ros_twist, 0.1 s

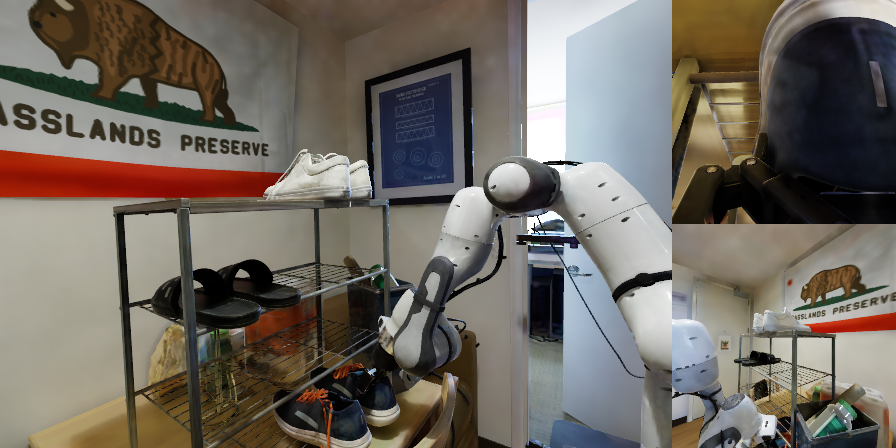R 612 -59 97, 49 -1 -87, 5 100 2, 83. Camera 141 700 608, 60 -80 -5, -80 -60 -3

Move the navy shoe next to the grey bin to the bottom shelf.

twist: {linear: {x: 0.014, y: 0.000, z: -0.019}, angular: {x: 0.00, y: 0.00, z: 0.00}}
gripper: {position: 0.044}
